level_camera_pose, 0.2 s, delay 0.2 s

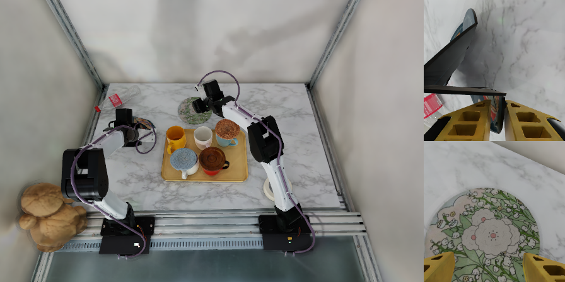R -48 856 737, -42 66 63, 83 0 55, 54. L -331 887 571, -3 84 54, 1 54 -84, 9. Camera 951, 0 85 52, 100 0 0
R488714434458566563583500555054 L417722393497584554501554416009

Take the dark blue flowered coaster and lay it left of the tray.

R488714434458566563583500555055 L416726386497579561503561421000
